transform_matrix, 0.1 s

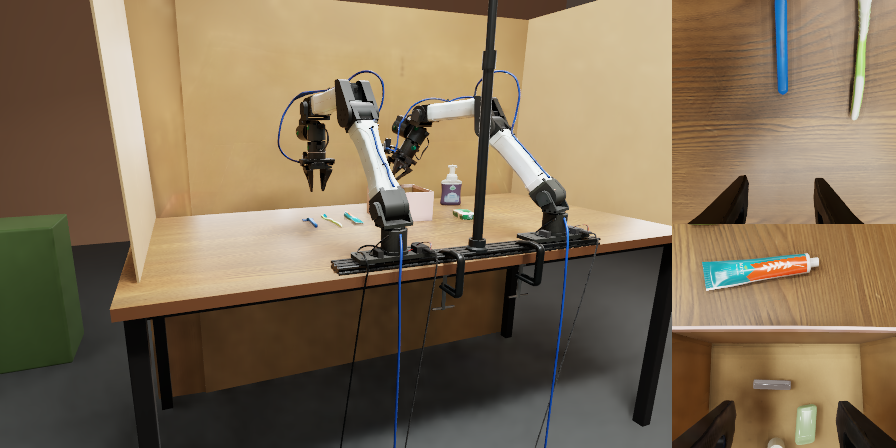R 478 9 146, 13 50 -85, 99 -14 7, 54. L 416 303 132, -1 0 -100, -5 -100 1, 33. Camera -877 726 337, 91 -34 -23, -35 -94 0
right matrix: 0.084 0.988 0.131 0.478 0.853 -0.140 0.503 0.009 0.516 0.070 -0.854 0.146; gripper: 0.054
left matrix: 0.999 -0.052 -0.012 0.416 -0.052 -0.999 -0.005 0.303 -0.012 0.005 -1.000 0.132; gripper: 0.033

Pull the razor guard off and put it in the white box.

done
